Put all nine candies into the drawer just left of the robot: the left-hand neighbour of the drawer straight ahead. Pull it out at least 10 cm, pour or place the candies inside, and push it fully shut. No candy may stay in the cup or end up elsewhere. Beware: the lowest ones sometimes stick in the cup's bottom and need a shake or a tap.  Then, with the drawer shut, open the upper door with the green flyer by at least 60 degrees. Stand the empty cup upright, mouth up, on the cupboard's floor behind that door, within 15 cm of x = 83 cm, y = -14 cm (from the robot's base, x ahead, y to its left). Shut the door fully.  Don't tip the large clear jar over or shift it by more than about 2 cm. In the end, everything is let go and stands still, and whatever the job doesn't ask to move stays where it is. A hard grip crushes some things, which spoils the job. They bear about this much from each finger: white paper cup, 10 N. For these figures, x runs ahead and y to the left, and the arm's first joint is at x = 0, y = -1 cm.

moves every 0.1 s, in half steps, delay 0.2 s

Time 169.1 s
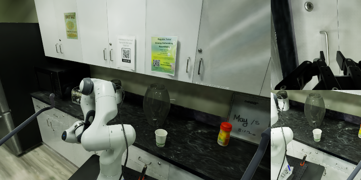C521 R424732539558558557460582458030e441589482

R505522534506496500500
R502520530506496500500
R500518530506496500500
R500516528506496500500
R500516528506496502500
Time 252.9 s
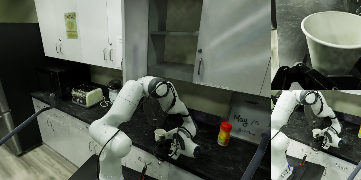C521 R539704510448536577583501556088e515576453

hold
hold
hold
R502504500
R502504500
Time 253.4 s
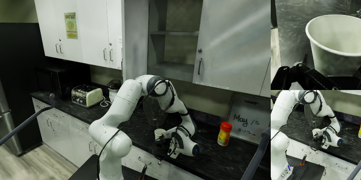C521 R538703509449538577583500555087e513574452

R502504500
R502504500
R502504500
R502504500
R502504500
R502504500500500500486
R502504500500500500486
R502504500500500500489
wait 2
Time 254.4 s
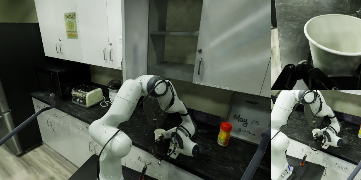C521 R538703509449538577583500555074e513574452

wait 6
R500486500
R500472498
R500436498
R496400498
R492406499
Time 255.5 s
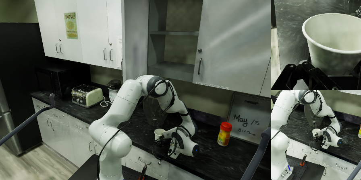C521 R539703510449538577584500555073e513573452

R481424493
R473452490496498506500
R469476486496496506500
R471486486495496506500
R473488488495496506500
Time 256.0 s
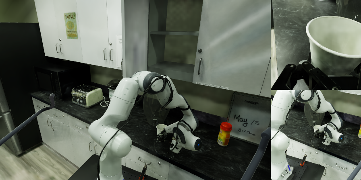C521 R542693511451537579584497554073e509568448

R479486492496498504500
R488484495
R494488496
R498494498
hold
